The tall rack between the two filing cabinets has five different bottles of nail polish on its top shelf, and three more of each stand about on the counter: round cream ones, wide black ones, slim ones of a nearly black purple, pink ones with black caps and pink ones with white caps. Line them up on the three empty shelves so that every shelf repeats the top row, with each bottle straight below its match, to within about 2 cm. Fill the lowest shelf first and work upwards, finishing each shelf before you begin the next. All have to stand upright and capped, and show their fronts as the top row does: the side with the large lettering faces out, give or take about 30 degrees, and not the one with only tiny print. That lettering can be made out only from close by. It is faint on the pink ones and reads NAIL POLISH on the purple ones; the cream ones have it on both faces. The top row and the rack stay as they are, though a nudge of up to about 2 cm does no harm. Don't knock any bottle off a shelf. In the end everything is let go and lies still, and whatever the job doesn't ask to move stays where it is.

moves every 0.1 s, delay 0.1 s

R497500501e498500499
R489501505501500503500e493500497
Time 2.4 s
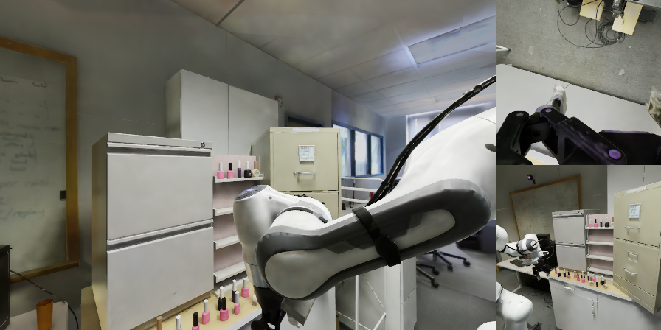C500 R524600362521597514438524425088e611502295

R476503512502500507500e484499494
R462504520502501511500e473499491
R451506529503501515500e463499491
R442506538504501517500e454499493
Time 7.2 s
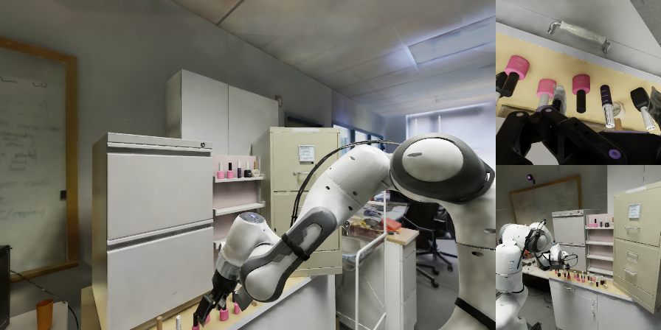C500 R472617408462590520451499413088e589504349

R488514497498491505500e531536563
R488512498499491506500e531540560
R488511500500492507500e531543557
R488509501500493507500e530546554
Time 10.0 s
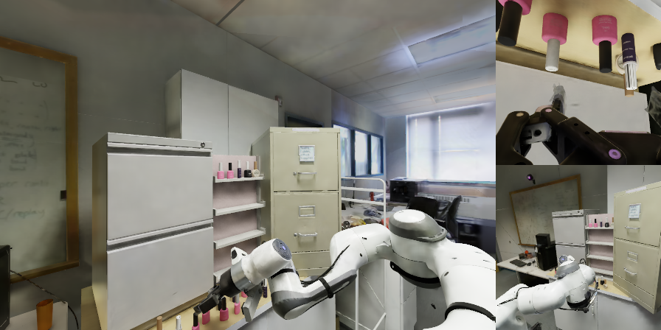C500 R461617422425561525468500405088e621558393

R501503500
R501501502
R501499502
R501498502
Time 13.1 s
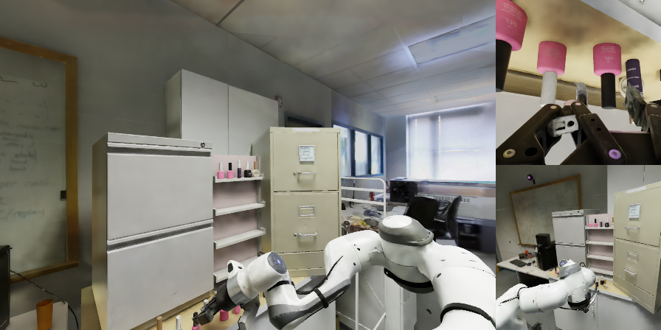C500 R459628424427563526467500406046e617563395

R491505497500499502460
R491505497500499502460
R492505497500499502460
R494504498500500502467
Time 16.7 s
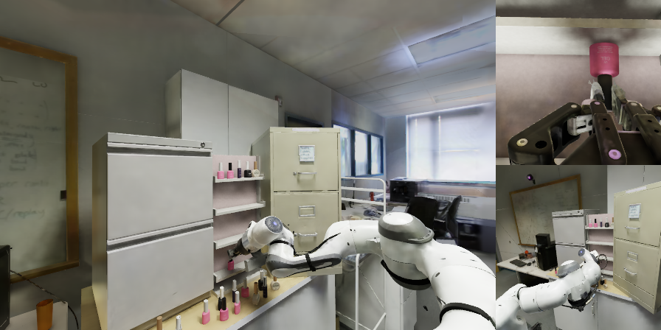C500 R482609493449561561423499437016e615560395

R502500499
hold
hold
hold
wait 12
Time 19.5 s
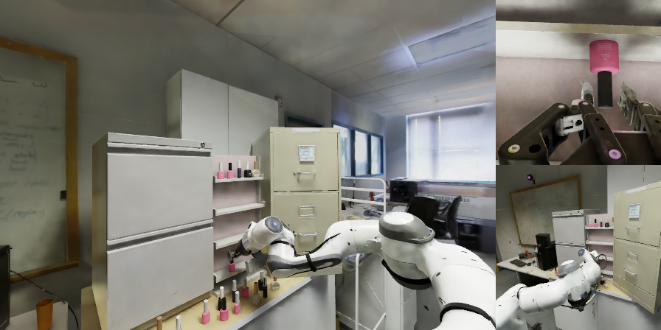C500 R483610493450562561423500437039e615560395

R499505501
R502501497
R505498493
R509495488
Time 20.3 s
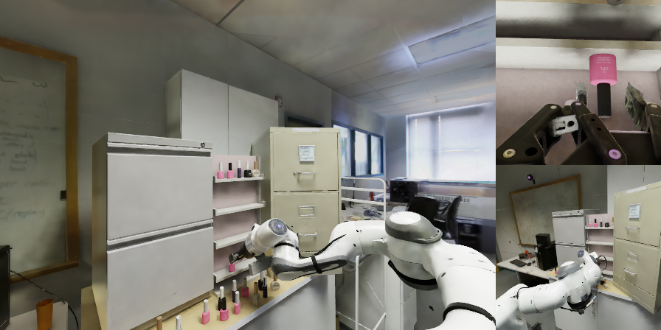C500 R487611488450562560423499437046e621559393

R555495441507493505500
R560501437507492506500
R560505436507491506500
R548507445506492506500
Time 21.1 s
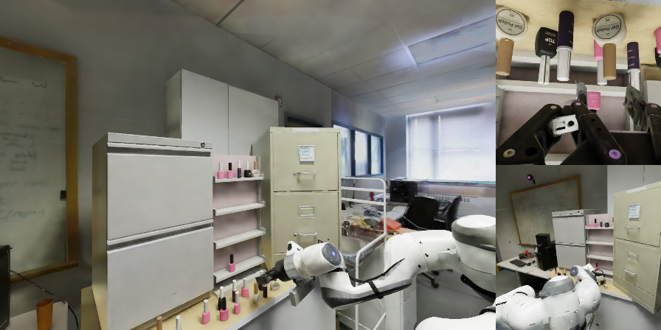C500 R515618462440553559430501428046e652559375

R488495500502498504500
R489491501502498504500
R490489503503498503500
R491489503503498502500
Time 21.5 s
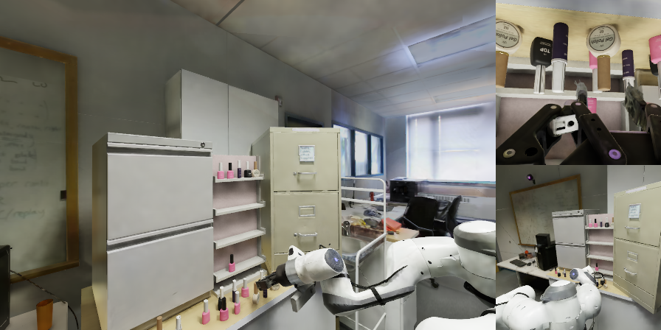C500 R514621460438553559431499428046e653562374

R491489503502498502500
R492489504502499502500
R494490504
R496493504
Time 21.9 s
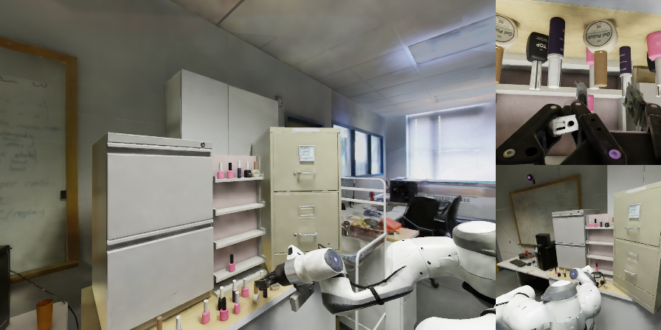C500 R513619460437551558432500427046e653562375

R499497503
hold
hold
hold
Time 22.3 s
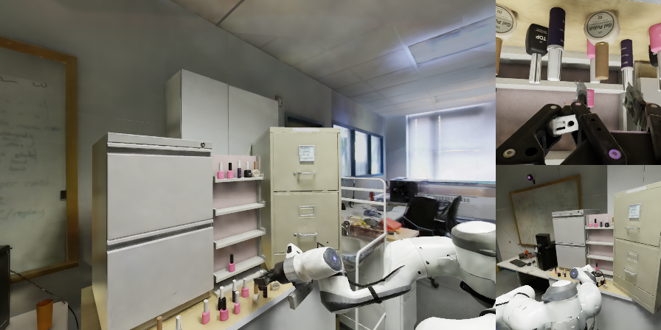C500 R512618461437550559432500427046e652563375

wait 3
R499508501
R497515503
R496521504
R493525506
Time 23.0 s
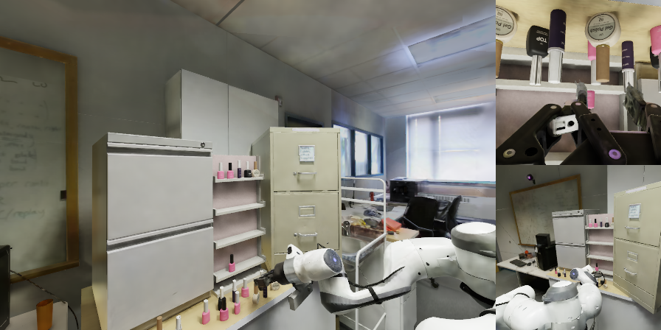C500 R512620462437550559432500427046e652564376

R492526507
R491525507
R493518506
R495511504
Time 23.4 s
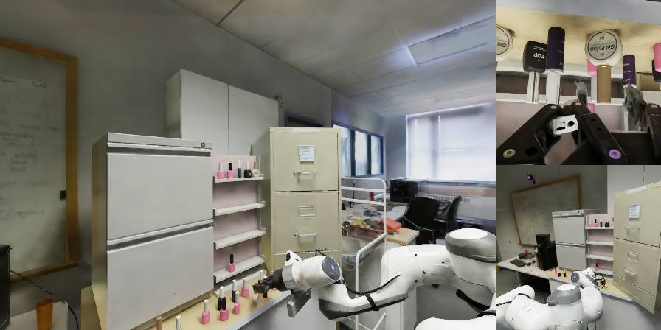C500 R511626463436550559432500427046e651569378

R497506503
R499503502
R499503502500500499460
R499504502500500499460
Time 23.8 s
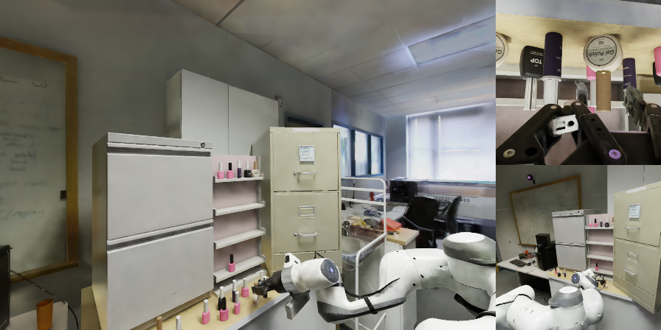C500 R510628463436550559432499427044e651571379

R499504501500500499460
R499503501500500499467
R500502500500500499477
R500502500500500499484
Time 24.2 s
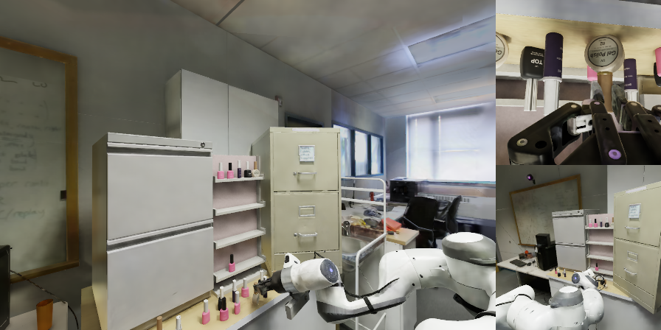C500 R510628464436550559432499427016e650571379

R500492499500500499484
R500483498500500499484
R499462495
R498443492
R496430496
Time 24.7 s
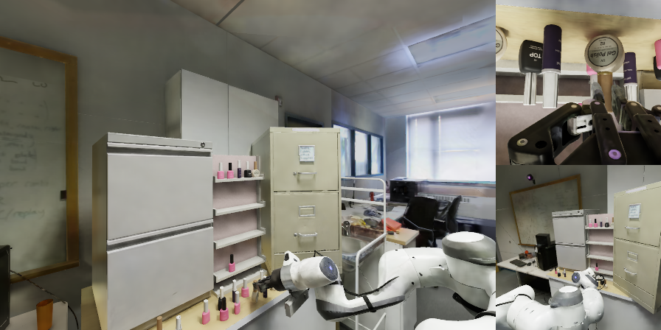C500 R508624464435549559432497427016e650570379

R496427500501502496490e490431488
R503437514501507495490
R508448527501511494490
R517463542500519495490
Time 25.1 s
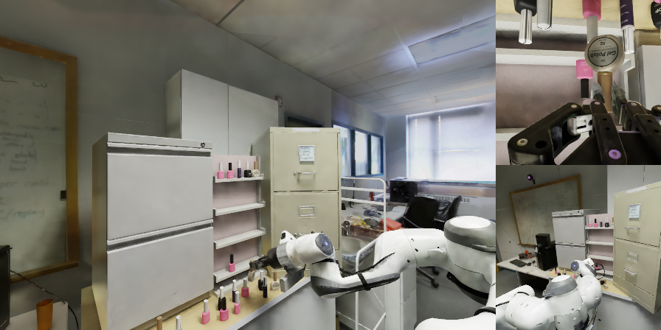C500 R506603466436548560430497428016e648559378

R523472554499525497490
R525483557499531498490
R525490556499534499490
R521496549500533499490
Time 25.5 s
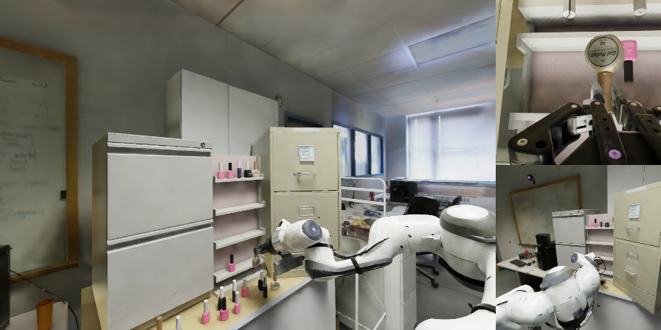C500 R512597481454550573415499447016e644552379

R517499544501532500490
R512499538502525500490
R509499535502519499490
R508497526502512499490
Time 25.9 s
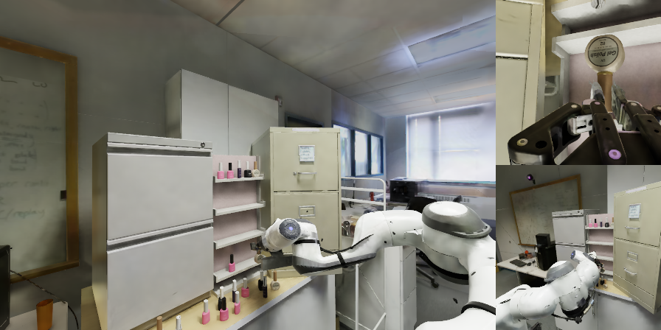C500 R515599492476552582404498473016e636551384

R510496518502507499490
R510495510502505499490
R511496506502503498490
R510497504502503498490
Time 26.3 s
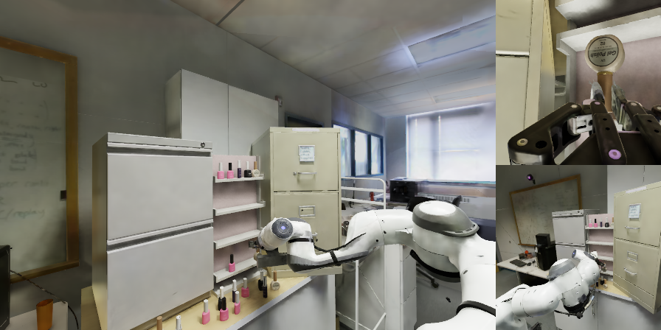C500 R515599497480551583402498478016e632551386

R509497503502503498490
R508497503502503498490
R506497501
R504498500
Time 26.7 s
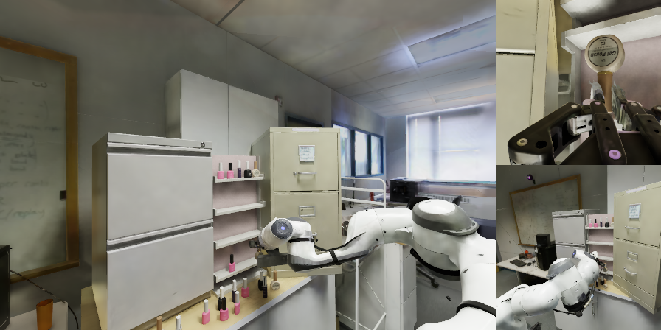C500 R516598498483551584402499480016e631549386

R502499499
R500501498
R499503498
R499504497
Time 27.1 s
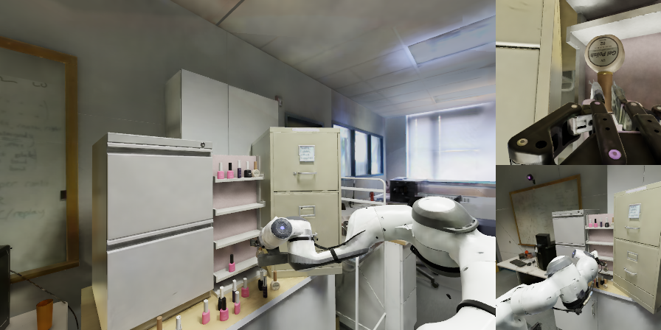C500 R517597499484549585402500482016e631547385

R499503497
R499502498
hold
hold
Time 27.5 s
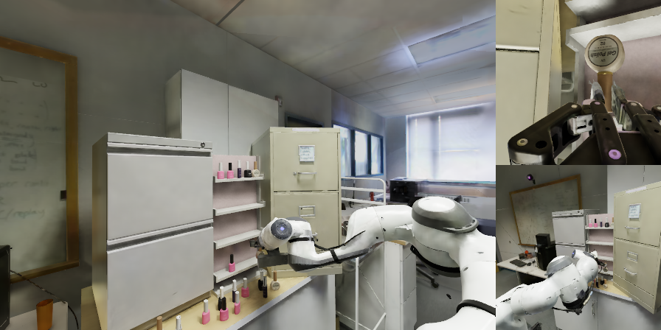C500 R517598498484550585402500481016e631547385

R498502508
R496504516
R494512528
R490520538
R486523541
R483525540499497501490
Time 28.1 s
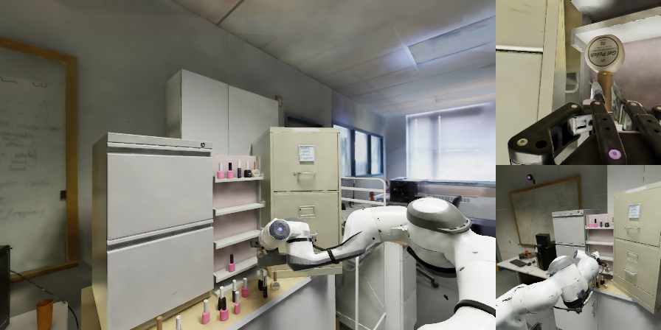C500 R518600503487550586401501484016e628549387

R484522535499496501490
R485518532499495501490
R487515526499495500490
R489513522499495500490
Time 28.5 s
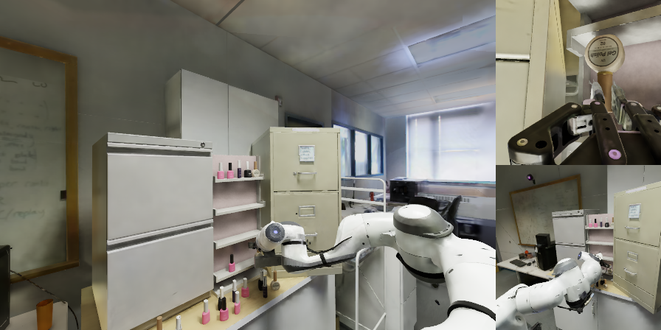C500 R516605512487550586401500485016e623554391

R490510516499495500490
R491509511499495500490
R492508508500496500490
R493508506500496499490
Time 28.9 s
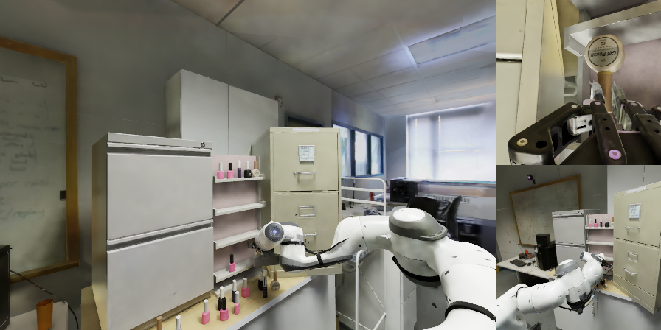C500 R515606515486550585401499484016e621557393

R493508505500496499490
R494507504499496499490
R496505503
R498503502
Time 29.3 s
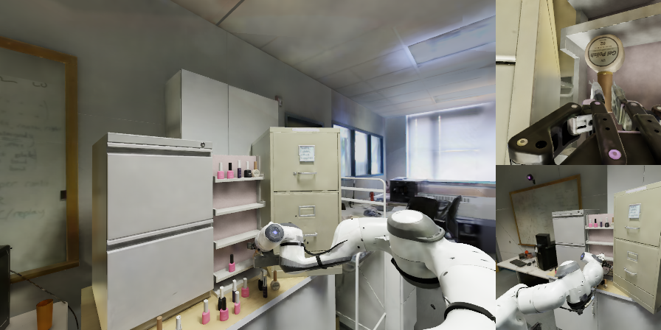C500 R514608516484550585402500481016e620559393

hold
hold
R500498499
R500498499
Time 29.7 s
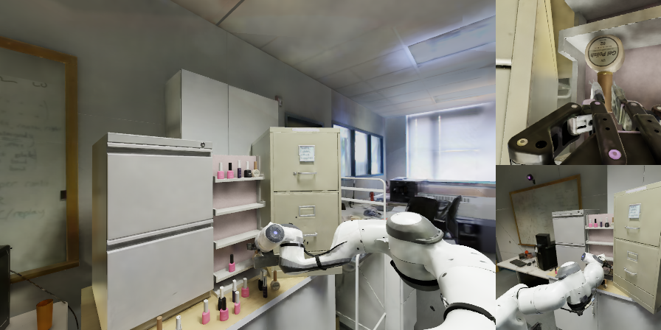C500 R513609517483551584402500480016e620560394

R501498499
R501498499
R501498499
R501498499
R501498499
R501498499
R501499499
R502499499
R502499499
R502499499
R502500499
hold
R502501499
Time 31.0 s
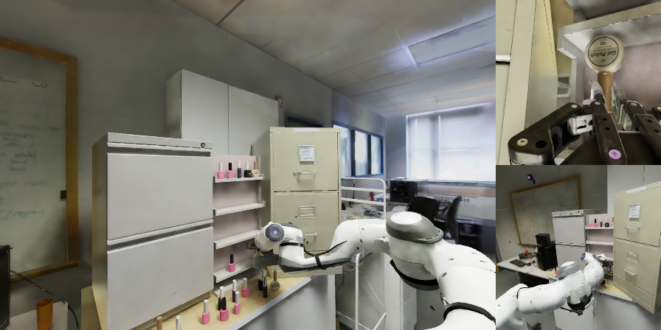C500 R513608517483550585402500480016e620560394

R501501499
R501501499
R501504499
R501506499
R501507499
R501507499
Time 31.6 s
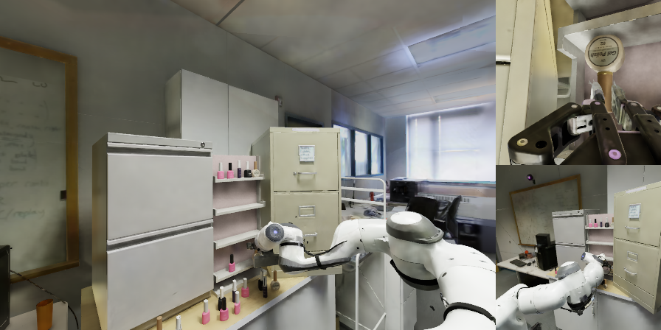C500 R513608517483551585402500480016e620560394

R501506499500501500525
R500505499500501501525
R500504499500501501524
R500504499500501501521
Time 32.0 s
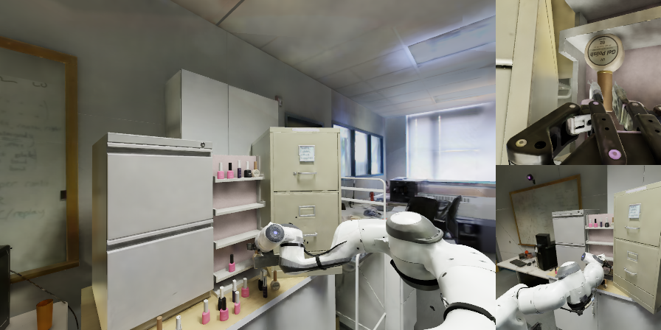C500 R513609517483551584402500480023e620560394

R500504499500501501513
R500504499
R501503494
R503501489
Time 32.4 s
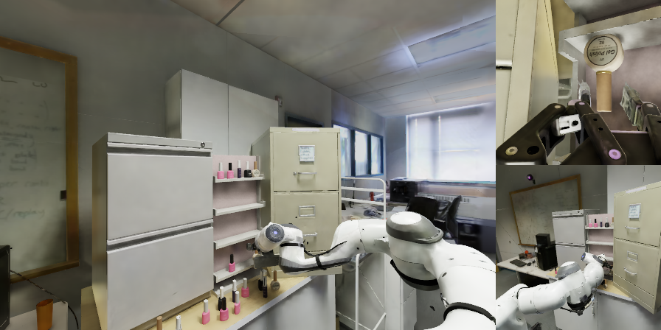C500 R513609517483551584402499481041e620560394

R506498484
R508494481
R509491470501503499500
R509489460501506499500
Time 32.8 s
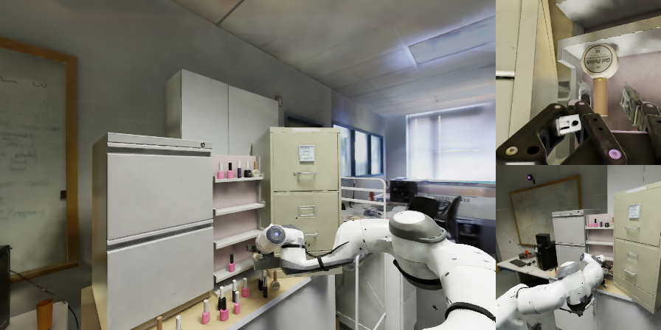C500 R514610513483552584402498481041e622558393

R509492445500515499500
R509494435500523498500
R509497429499530498506
R508499426498533498506
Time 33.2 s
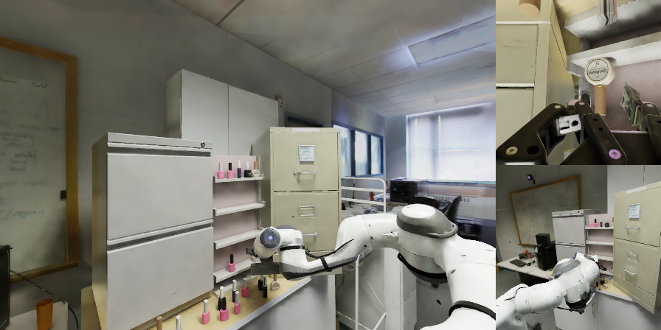C500 R516610499496553585400499497042e624553390

R507499431498534499500
R505499437499534499500
R504503451499529500500
R504508462499525500500
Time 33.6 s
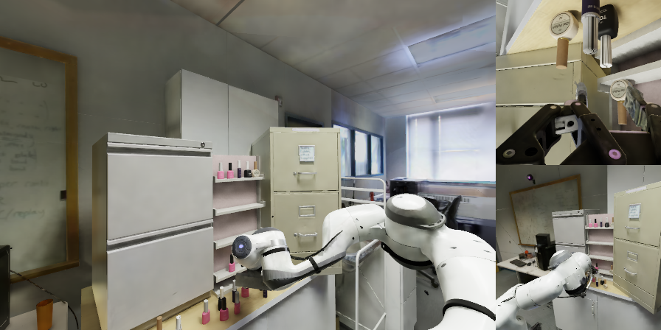C500 R519612478526555579405500531047e614546390

R503514480498517501500
R503519494498511501500
R501515502497506501500
R500511502497503501500
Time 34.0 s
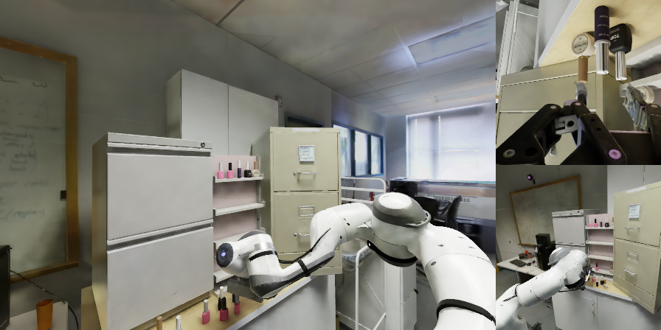C500 R521615470539554575412499547047e606545392

R496506501496501501500
R493504499496501501500
R493504499496500500500
R493504499496500500500
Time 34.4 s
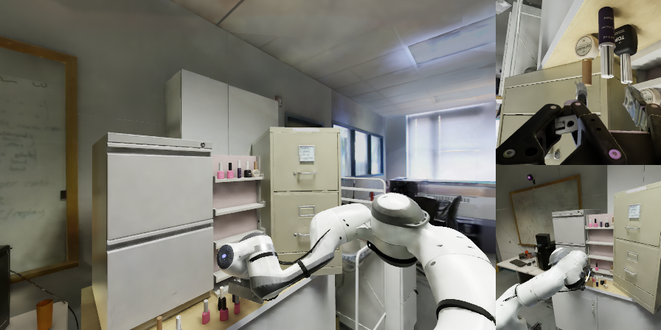C500 R522617471540554574412499548047e605545392

R492503499497500500500
R493503499
R495503500
R498503500
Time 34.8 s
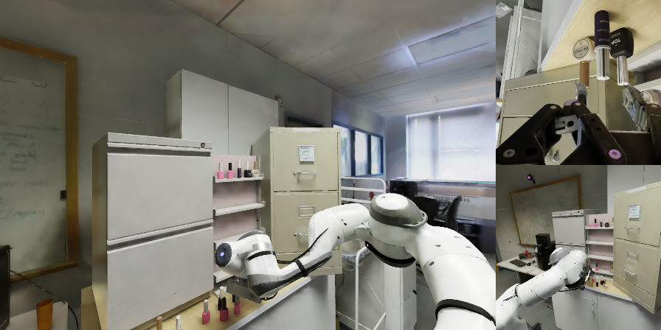C500 R520617471540556573413499549047e604545392

R501502500
R502501500
hold
R501498500
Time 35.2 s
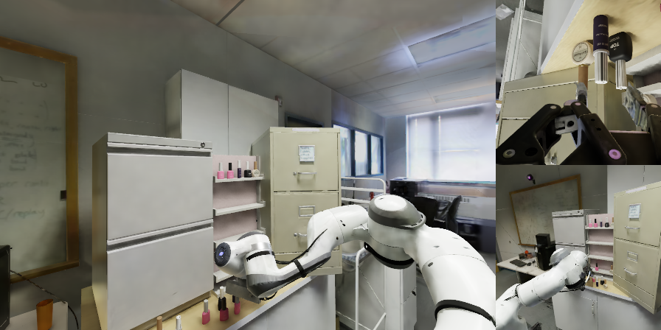C500 R520618471540557572413500549047e604547392

R501498500
R501498500
R500498500
R500498500
R500498500
R500498500
R500498500
R500498500
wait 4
R503509504
R505519507
R507529510
R506536512
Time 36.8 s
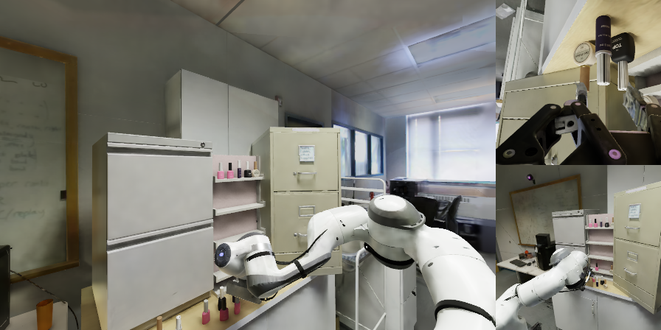C500 R521619471541556572413501549047e604547393

R501530509
R496522506500499504500
R492513504500499504500
R491509503501499504500
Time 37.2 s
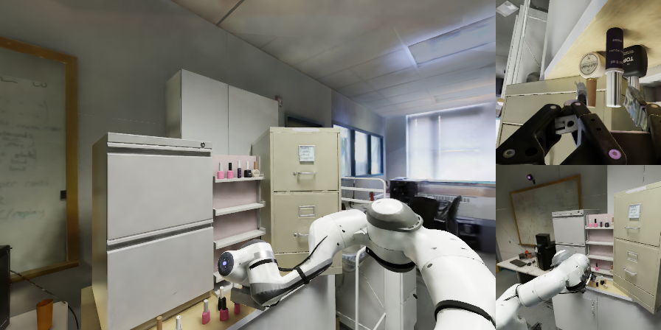C500 R524625473543555572413504549047e604549394

R492508503501499504460
R492508503501499504460
R493508503501500504460
R496507502500500503467
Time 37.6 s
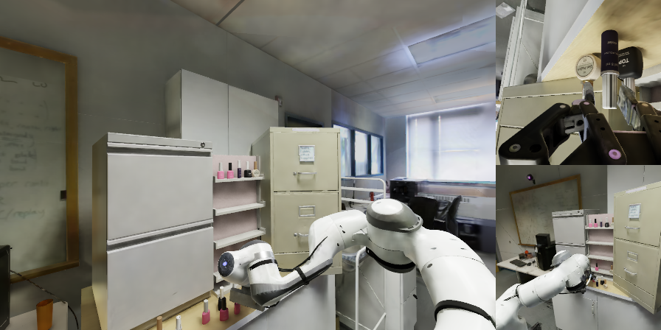C500 R523626473541556572412502548028e604550394

R497504502500500501476
R498503501500500501484
R498492499499499500484
R498481497499498500484
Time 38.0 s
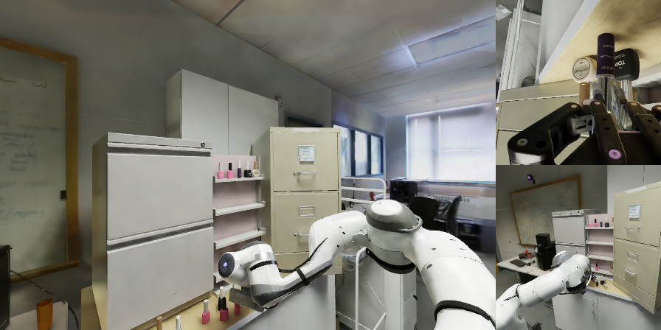C500 R522627474540556573412500548016e605550394

R492465494499488500490
R489450491499479499490
R487441497500468498490
R489438503502461497490
